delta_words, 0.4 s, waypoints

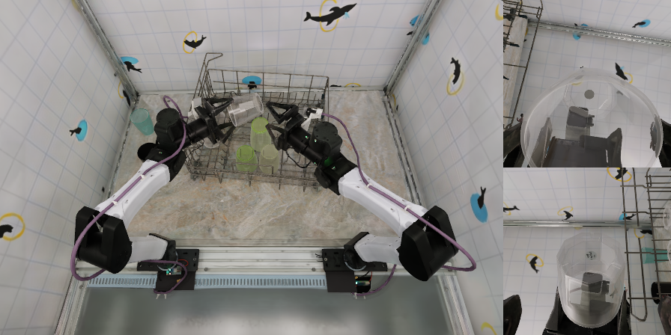R 29 616 506, -70 -2 71, -1 100 2, 95. L -81 617 525, 84 1 54, -8 -99 14, 84. Camera 954, -3 87 49, 100 4 0

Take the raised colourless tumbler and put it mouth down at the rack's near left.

R right 3 down 3 away 3 tipaway 0 open 1 L right 25 down 2 near 18 cw 4 close 42
